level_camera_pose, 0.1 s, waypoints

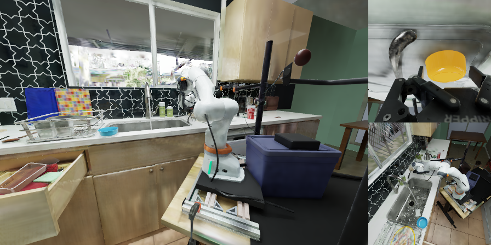R 178 246 1390, 57 79 23, -37 0 93, 88. Camera 266, 0 22 97, 100 0 0
R544562597557579523463500593088

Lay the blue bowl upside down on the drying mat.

R543558596557579523462500592088
